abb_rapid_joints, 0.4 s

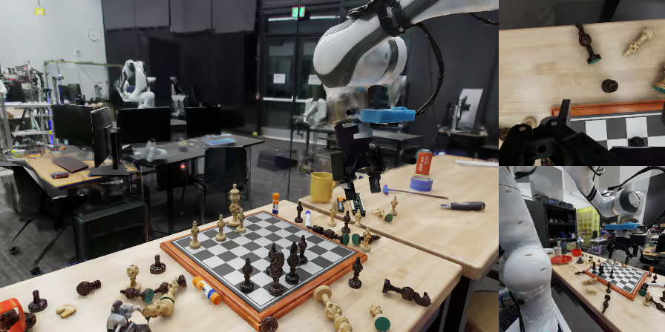R joints -9 -14 -10 -132 -6 99 -11, 354 -141 196, -35 3 -94, 9 100 0, 83. Camera 58 465 412, 72 -65 -24, -67 -74 3
MoveAbsJ [-8.6,-14.4,-9.7,-131.6,-5.9,99.3,-10.5], vmax, fine, tool0;
g_MoveTo 82.7;

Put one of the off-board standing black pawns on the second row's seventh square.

MoveAbsJ [-9.1,-18.2,-9.1,-139.5,-5.8,108.1,-0.7], vmax, fine, tool0;
g_MoveTo 40.4;
